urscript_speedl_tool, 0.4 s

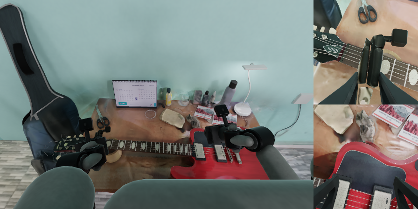R 246 562 381, -12 77 63, 98 0 19, 72. L -241 557 319, -19 72 67, 96 -1 28, 28. Base. Camera 714, 0 72 69, 100 0 0

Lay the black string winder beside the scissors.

speedl(in_tool([0.000, 0.000, 0.000, 0.00, 0.00, 0.00]), a=5) # right
rq_move(52) # right
speedl(in_tool([0.000, 0.000, 0.000, 0.00, 0.00, 0.00]), a=5) # left
rq_move(194) # left
set_base([0.047, -0.005, 0.000])
